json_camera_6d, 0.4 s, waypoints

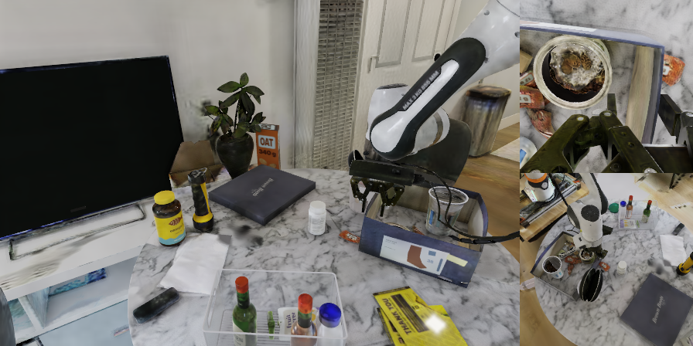R 320 105 865, 4 89 45, -88 -18 44, 46. Camera 606, -3 -89 -45
{"arm": {"position": [0.320, 0.105, 0.865], "rotation": [-0.477, 0.410, -0.778, -0.878, -0.179, 0.444], "gripper": 0.046}}

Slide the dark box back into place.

{"arm": {"position": [0.313, 0.116, 0.878], "rotation": [-0.499, 0.407, -0.765, -0.866, -0.205, 0.456], "gripper": 0.002}}
